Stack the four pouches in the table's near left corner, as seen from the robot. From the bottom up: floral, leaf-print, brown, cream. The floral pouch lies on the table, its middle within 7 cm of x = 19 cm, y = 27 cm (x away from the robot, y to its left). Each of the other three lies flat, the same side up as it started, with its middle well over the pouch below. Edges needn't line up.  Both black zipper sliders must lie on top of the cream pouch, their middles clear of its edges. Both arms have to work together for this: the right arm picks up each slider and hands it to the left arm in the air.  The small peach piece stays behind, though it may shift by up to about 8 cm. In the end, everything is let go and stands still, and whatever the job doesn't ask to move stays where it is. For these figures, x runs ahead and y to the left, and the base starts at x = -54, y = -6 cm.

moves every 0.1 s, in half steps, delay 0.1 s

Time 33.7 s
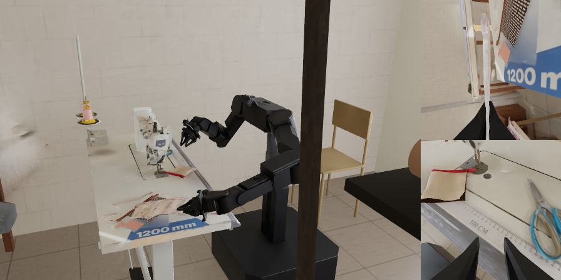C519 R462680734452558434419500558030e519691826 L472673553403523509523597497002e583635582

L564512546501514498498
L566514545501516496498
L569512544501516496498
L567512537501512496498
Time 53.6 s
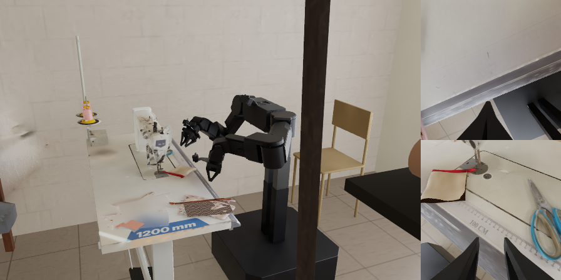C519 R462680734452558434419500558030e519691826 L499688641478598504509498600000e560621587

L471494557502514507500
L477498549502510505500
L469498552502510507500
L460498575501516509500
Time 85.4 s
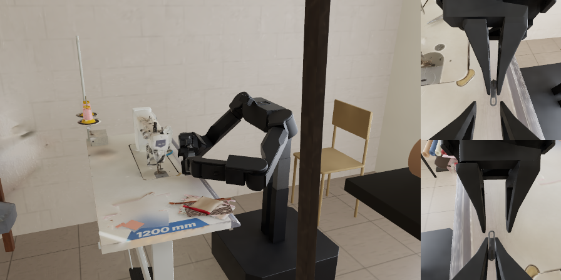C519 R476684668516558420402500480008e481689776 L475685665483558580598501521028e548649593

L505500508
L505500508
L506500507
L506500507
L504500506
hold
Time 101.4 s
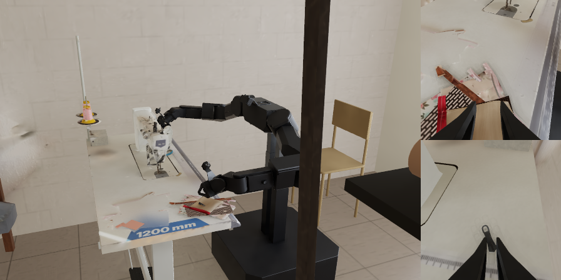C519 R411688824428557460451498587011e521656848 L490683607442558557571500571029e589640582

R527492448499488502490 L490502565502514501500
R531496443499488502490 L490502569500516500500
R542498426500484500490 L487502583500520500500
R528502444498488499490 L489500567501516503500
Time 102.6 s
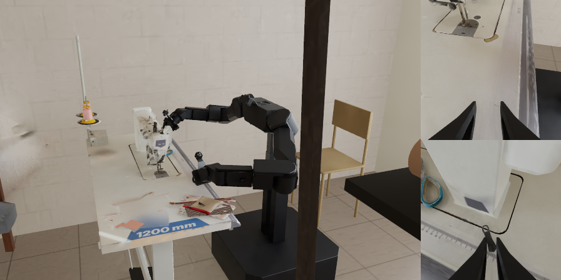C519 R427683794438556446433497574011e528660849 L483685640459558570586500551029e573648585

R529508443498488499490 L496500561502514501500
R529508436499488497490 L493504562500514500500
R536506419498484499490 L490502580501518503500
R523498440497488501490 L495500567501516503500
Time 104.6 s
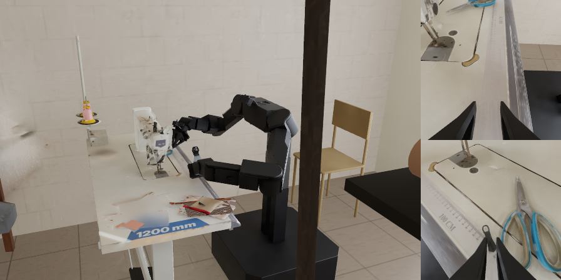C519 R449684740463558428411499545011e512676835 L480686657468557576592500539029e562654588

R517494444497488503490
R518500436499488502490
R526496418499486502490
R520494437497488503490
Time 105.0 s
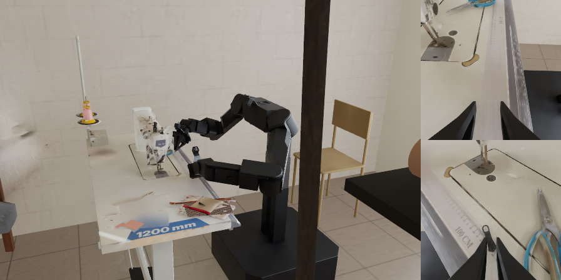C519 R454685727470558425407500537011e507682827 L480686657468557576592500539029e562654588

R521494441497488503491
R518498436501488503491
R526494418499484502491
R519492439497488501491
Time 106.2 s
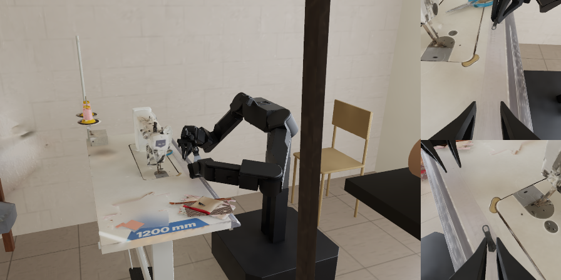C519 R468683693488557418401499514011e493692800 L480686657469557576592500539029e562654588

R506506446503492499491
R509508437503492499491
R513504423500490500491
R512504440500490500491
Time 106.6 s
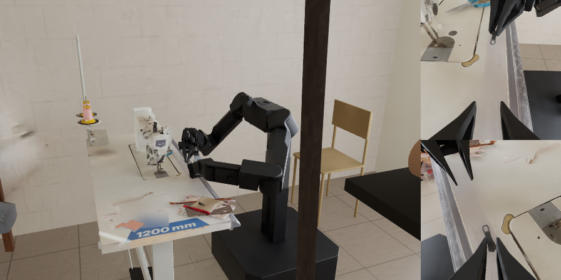C519 R472683682494556418400500507011e489693791 L480686657469557576592500539029e562654588

R505506455502494501491
R499506459504496501491
R501506458502494501491
R503502460502494501491
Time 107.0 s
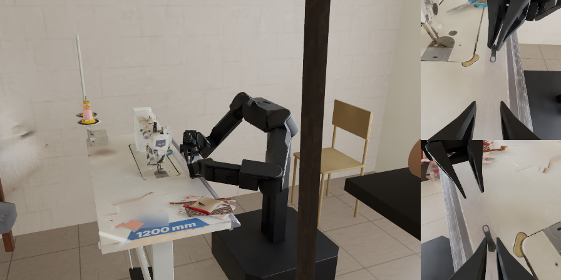C519 R474683675498556417400500502011e487694783 L480686657469557576592500539029e562654588

R499506470
R498506473502498501491
R499504474
R496506477502498501491
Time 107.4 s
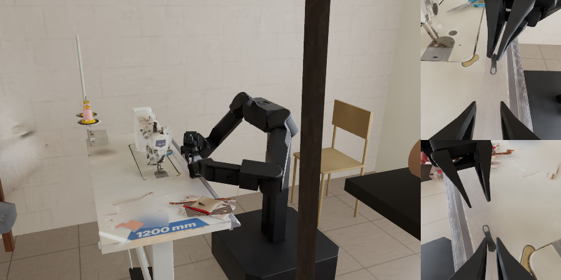C519 R476683672500557418400500500011e487694779 L480686657469557576592500539029e562654588

R497502475
R497504475502498501491e484488481
R497504480e484486485
R492504488
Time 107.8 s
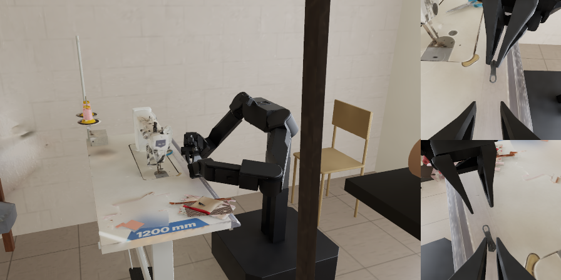C519 R477683669501557418400500498011e486693777 L480686657469557576592500539029e562654588

R490504492
R492506493
R492504493
R492506493
R493504495
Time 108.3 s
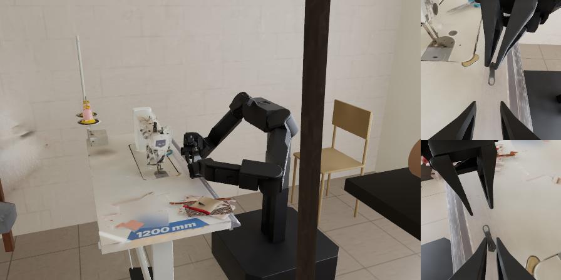C519 R476683668501557418400500499011e485692777 L480686657469557576592500539029e562654588

R497502497
hold
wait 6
L495500513
L491500522
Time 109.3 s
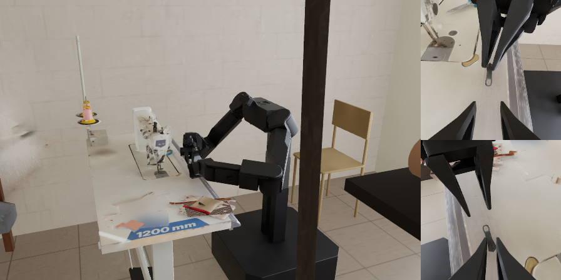C519 R476684668501557418400500499011e484692776 L480686657468558575592500539029e562654589

L490498531
L497498525
L499496519
L498496516
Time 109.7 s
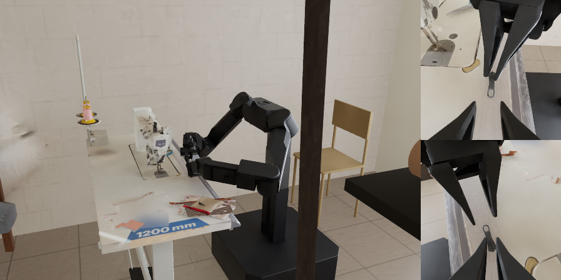C519 R476684668501557418400500499011e484692776 L478686660468557575592500540029e559655590

L496494522
L497494525
L497496525
L499496519
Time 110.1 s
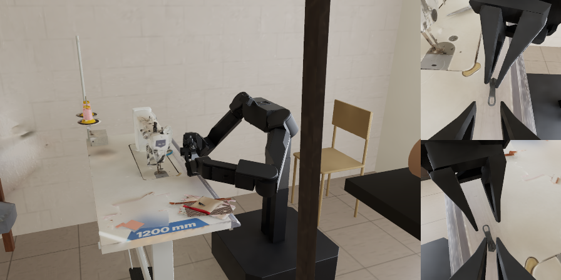C519 R476684668501557418400500499011e484692776 L476685663468557575592499540029e558656590

L501496515
L503498510
L503498508
L503496508
L502496507
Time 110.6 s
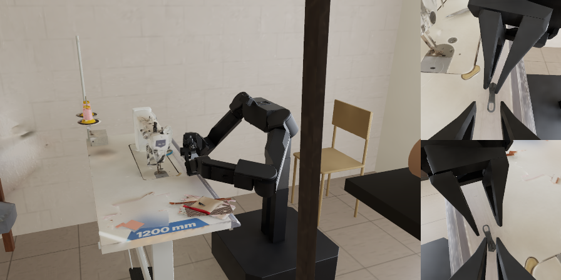C519 R476684668501557418400500499011e484692776 L476685664468557576592499539029e557656591

L500496504
L499496502
hold
hold
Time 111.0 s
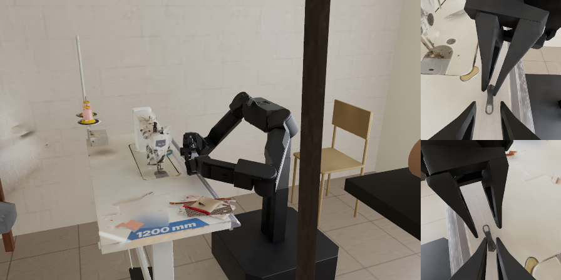C519 R476684668501557418400500499011e484692776 L477685665468557576592500539029e557656591

hold
L500500500500500500471
L500500500500500500471
L500500500500500500484
L500500500500500500492
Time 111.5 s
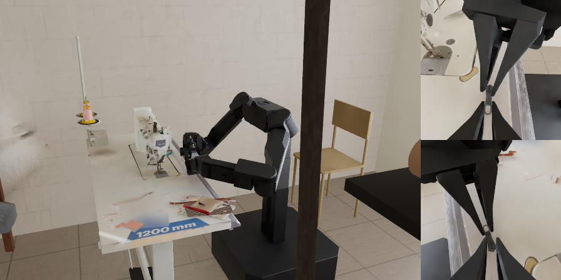C519 R475684668501557418400500499011e484692776 L477685665469557576592500538008e556655591

L500500500500500500492
L498500499500500500492
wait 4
R500500500500500500518
R500502500500500500518
R500500500500500500515
hold
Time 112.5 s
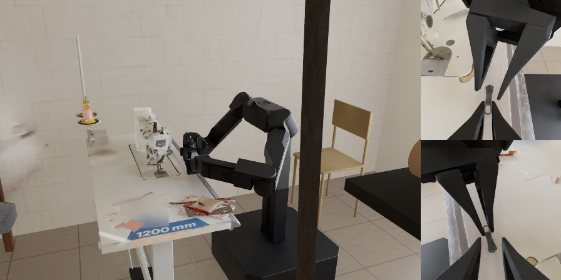C519 R475684668501557418400500499027e484692776 L477684665469557576592500538008e556655591

hold
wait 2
R499496530 L512500470500498500492
R498492559500502500500 L522496444500496500492
R499494558 L518500443498492499492
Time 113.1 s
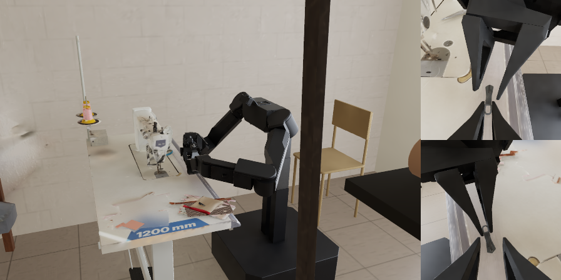C519 R476683669502557418400501498027e484692778 L478684664470557577593500537008e557655590

R499492564499506502500 L513502434498488499492
R508490568500506500500 L516500436500488500492
R512486569497506501500 L516506436501486498492
R503488576499510502500 L520512420499482497492
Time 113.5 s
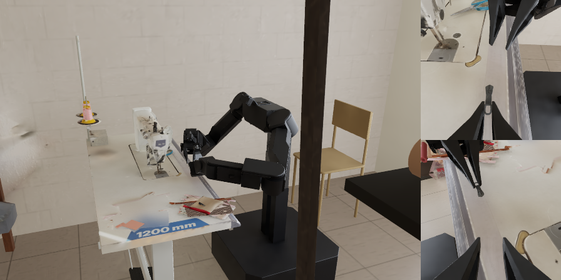C519 R474681682497558418400500503027e487691790 L482683651464557574590501543008e567651587

R507488576500510500500 L522512423501482498492
R508486578499510502500e526484581 L520512420501480498492
R507486582499510502500e529478586 L521514414499478497492
R508486585499510502500 L522514416500478496492
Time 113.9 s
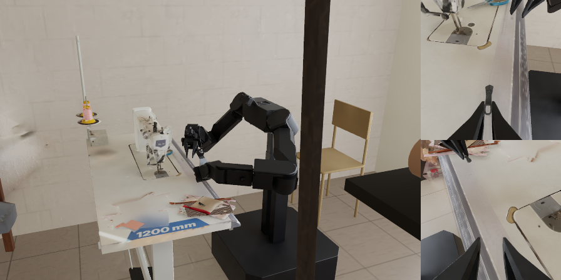C519 R474679694492558419401501510027e491689801 L485682640457556571586501551008e576648584

R507486580499510502500 L524512417498480495492
R510492547 L524512417499480497492
R508496518 L523510414499478497492e552494499
R509496504 L524514415497478497492e548496499
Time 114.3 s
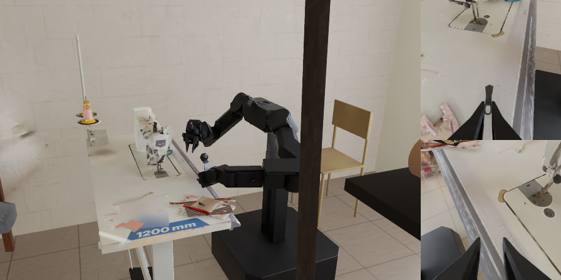C519 R473678706487559420401500516027e495685813 L489683627450556566580501560008e585645583

R510498502 L522512414501480498492
R510498502 L525510413499480497492
R510498502 L522512410497478497492
R507498503 L518512443499486497492
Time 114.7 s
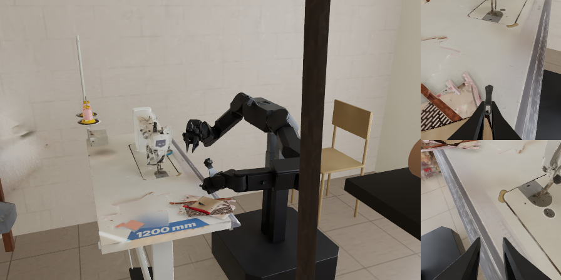C519 R474678706487558420401500516027e495685813 L493683613443556560572500569008e592643583

R506500502 L514516452499488497492
L515520456499488497492
L518522449500486496492
L517518451500488496492
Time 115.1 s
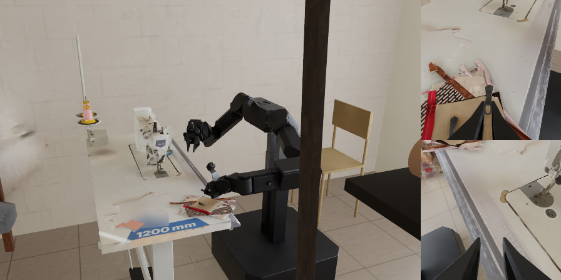C519 R474678706487558420401500515027e496686813 L495685604438556555567500574008e596642583

L511514466499492497492
L509520476499494497492
L510522480
L511524478499494497492
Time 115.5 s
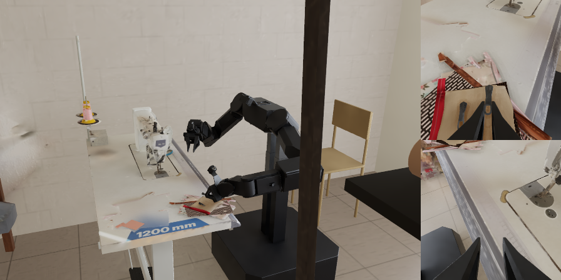C519 R475678706487558420401500515027e496686813 L496686601437556554565500576008e597642583

L508522479
Re496492505 L510524480
Re496492505 L508524479499494497492
L507520483
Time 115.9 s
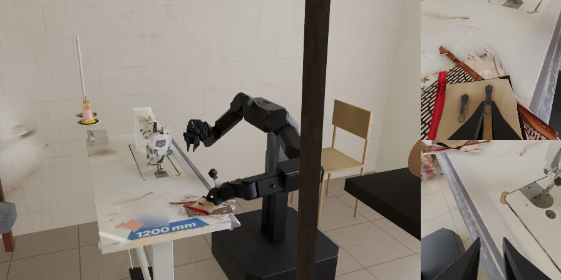C519 R474677706487557419401500516027e496686814 L496689599436556553564500577008e597642583

L509516488
L506510490
L504510489
L506510490
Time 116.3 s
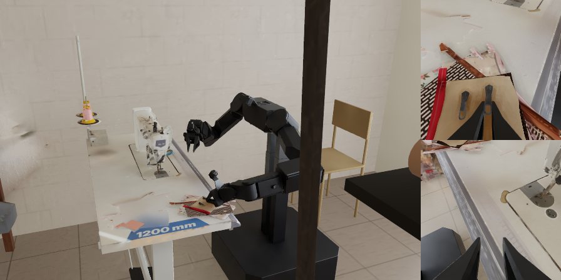C519 R475678706487558419401500516027e496685814 L496690599436556552563500577008e597642583

L506510490
L505508493
L503502493
L502502494
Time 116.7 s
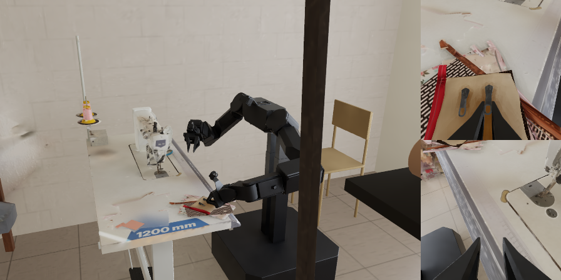C519 R475678706487558419401500516027e496685814 L497691598436557552563500578008e597643583

L501502496
hold
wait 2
L500502500500500500517
L502502501500500500517
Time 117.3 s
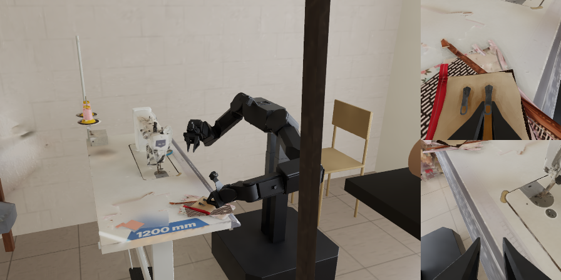C519 R475678706487558419401500516027e496685814 L497691598436557551563500578009e598642583

L502502501500500500515
hold
hold
hold
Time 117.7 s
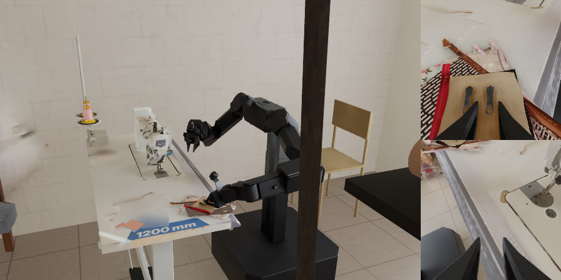C519 R475678706487558419401500516027e496685814 L497691597436557551562500578024e598642583

hold
L504478500
L508454495
L518434481
L521424478
L535426471
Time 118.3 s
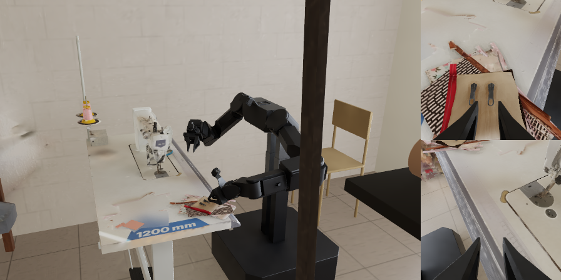C519 R475678706487558419401500516027e496685814 L500684594436558551562499579024e601638583

L544428464
L525452469
L504478480
L493492497
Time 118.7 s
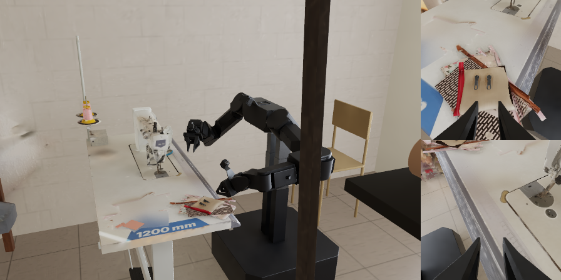C519 R475678706487558419401500516027e496685814 L508674589436558551562500578024e607632584

L490492503
L490492503
L490492503
L493492502
L496496500
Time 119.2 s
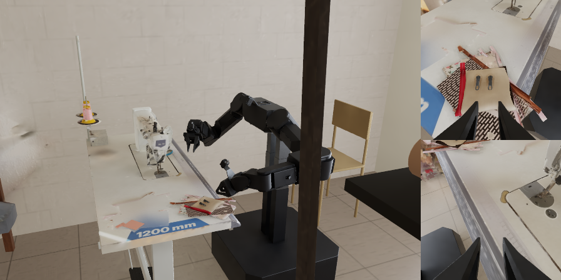C519 R475678706487558419401500516027e496685814 L507673589436557551562500578024e607632584

hold
hold
hold
hold
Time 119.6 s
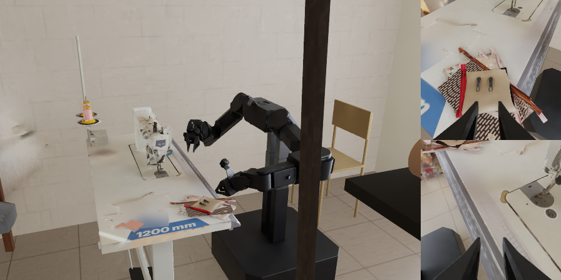C519 R475678706487558419401500516027e496685814 L507673589436557551562501578024e606632584

hold
hold
hold
hold
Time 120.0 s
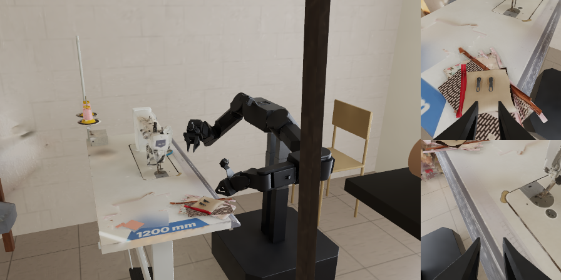C519 R475678706487558419401500516027e496685814 L507673589436557551562501578024e606632584

hold
hold
hold
hold
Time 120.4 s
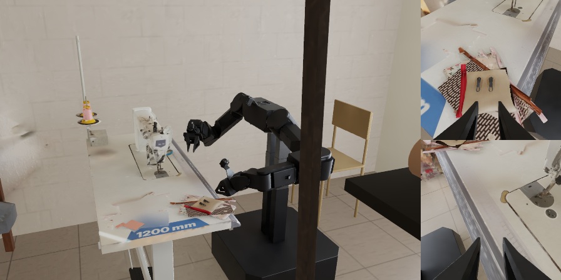C519 R475678706487558419401500516027e496685814 L507673589436557551562500578024e606632584

hold
hold
hold
hold
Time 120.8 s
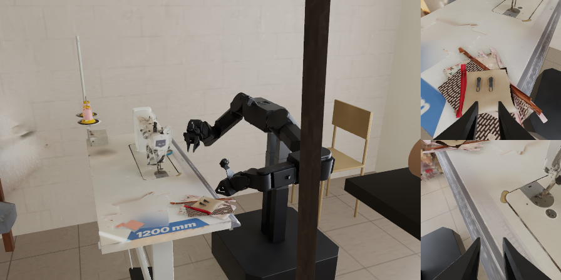C519 R475678706487558419401500516027e496685814 L507673589436557551562500578024e606632584

done
